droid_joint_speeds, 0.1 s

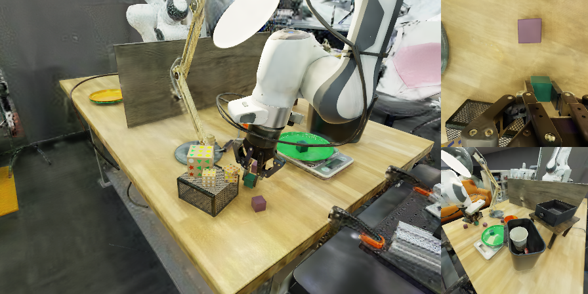R joints 11 25 5 -147 -47 180 -48, 408 192 28, 13 7 -99, -94 -31 -15, 27. Camera 35 587 423, 68 -54 -49, -61 -79 1

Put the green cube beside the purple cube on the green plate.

[0.02, -0.27, -0.23, -0.34, 0.16, 0.08, 0.34, 1.00]
